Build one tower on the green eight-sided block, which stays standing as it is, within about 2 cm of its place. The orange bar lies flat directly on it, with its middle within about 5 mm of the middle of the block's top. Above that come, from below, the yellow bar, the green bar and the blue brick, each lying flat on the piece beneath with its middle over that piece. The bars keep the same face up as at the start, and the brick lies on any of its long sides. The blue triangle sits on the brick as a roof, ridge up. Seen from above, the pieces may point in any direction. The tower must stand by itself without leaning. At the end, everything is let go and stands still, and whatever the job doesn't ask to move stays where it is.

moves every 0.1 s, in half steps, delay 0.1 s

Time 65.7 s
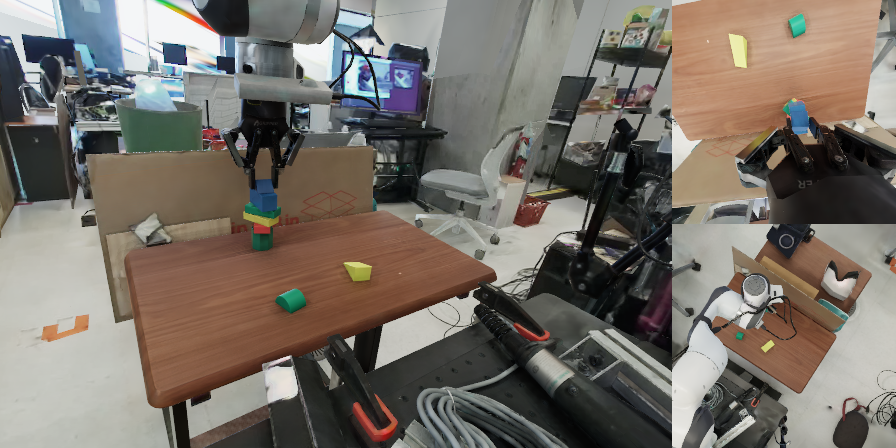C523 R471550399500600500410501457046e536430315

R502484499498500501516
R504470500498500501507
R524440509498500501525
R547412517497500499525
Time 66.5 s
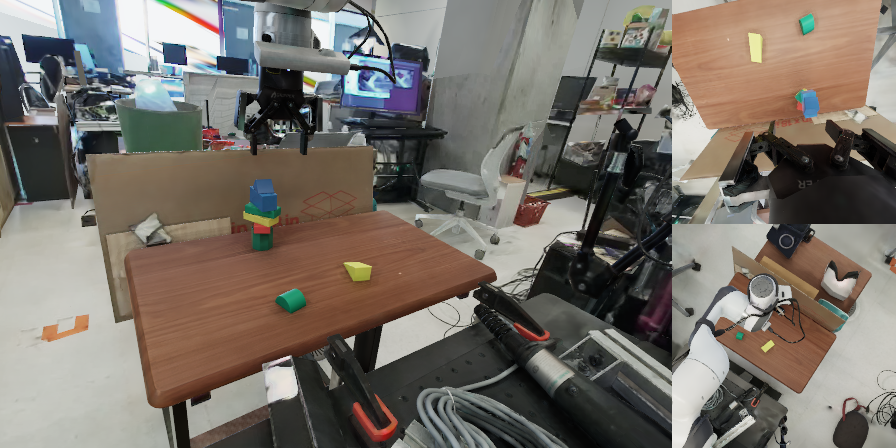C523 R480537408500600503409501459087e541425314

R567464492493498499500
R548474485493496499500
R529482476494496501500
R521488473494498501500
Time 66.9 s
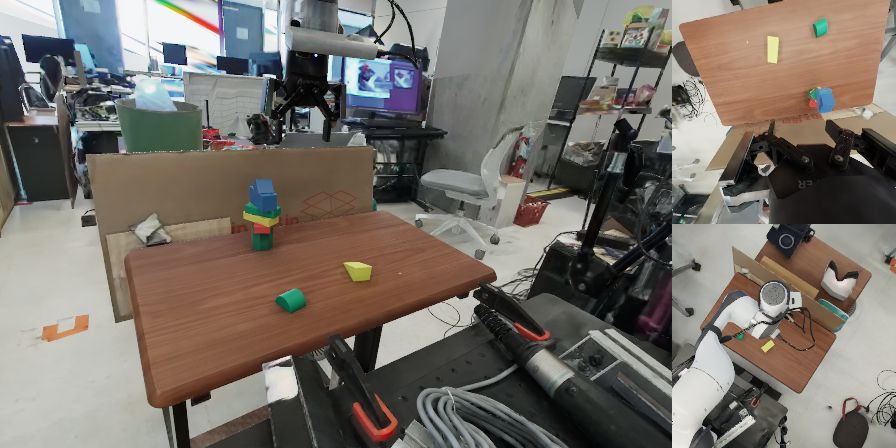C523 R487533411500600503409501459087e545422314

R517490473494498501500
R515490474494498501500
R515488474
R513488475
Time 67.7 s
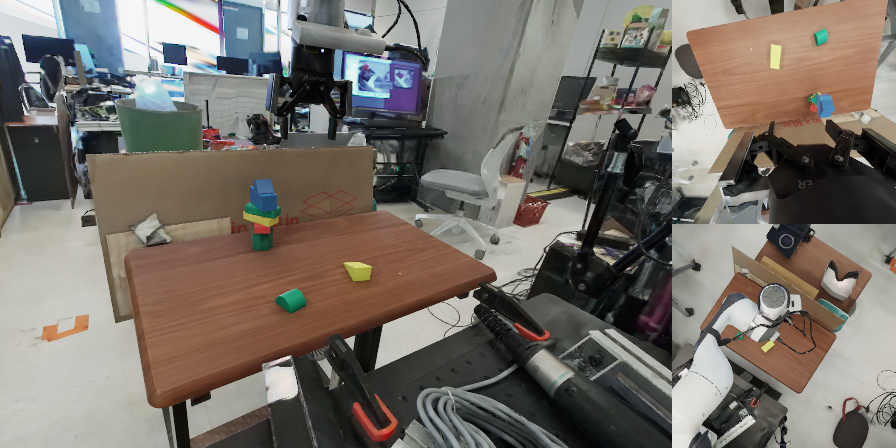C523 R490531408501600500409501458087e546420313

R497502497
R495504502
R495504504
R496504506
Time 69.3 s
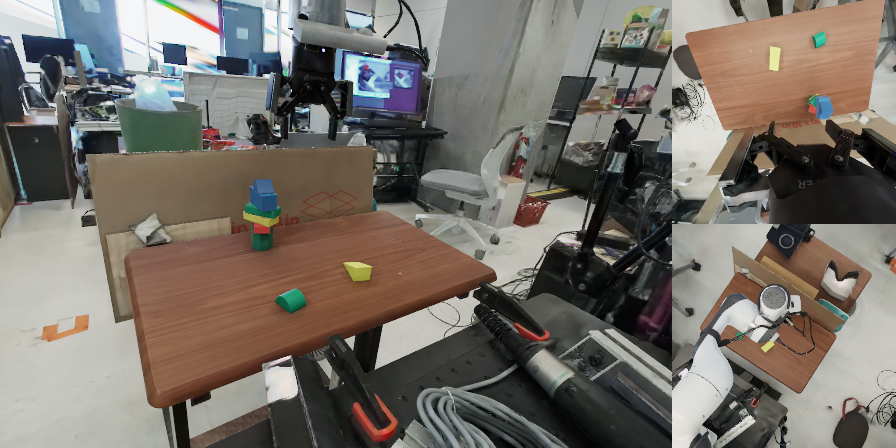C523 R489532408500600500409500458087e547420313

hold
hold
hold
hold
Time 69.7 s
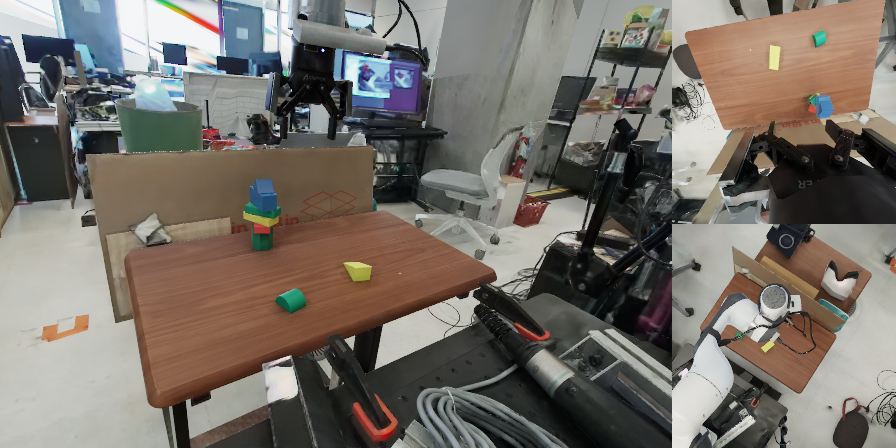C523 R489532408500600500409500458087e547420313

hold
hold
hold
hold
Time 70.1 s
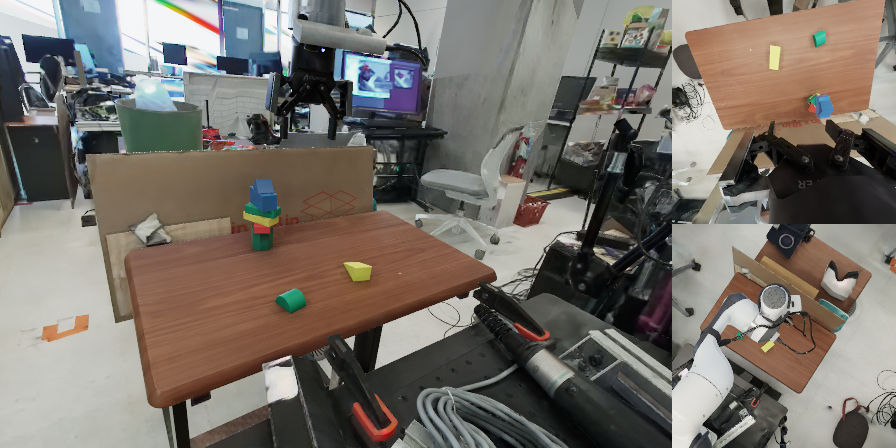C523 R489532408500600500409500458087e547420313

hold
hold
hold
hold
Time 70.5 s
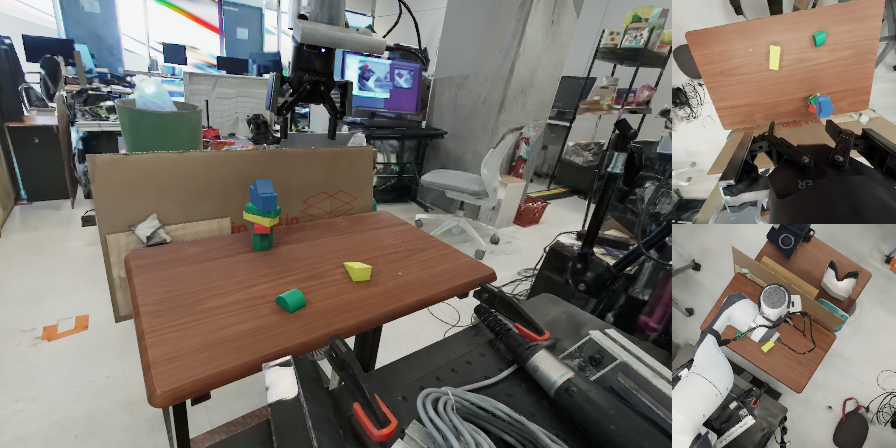C523 R489532408500600500409500458087e547420313

hold
hold
hold
hold
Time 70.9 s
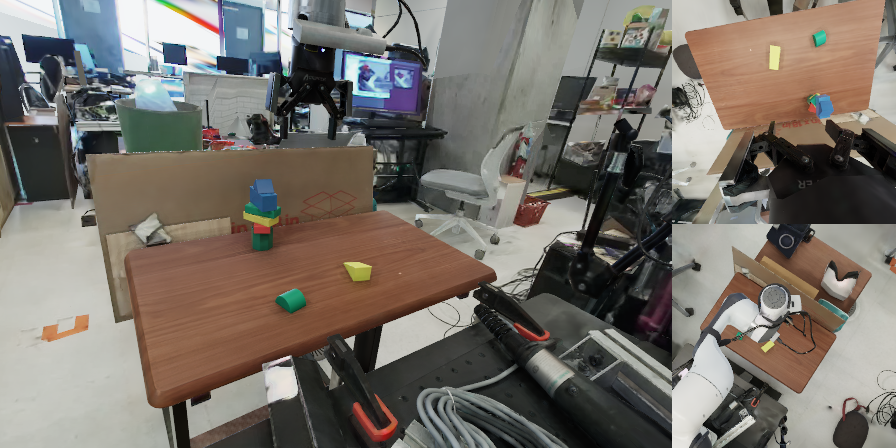C523 R489532408500600500409500458087e547420313

done
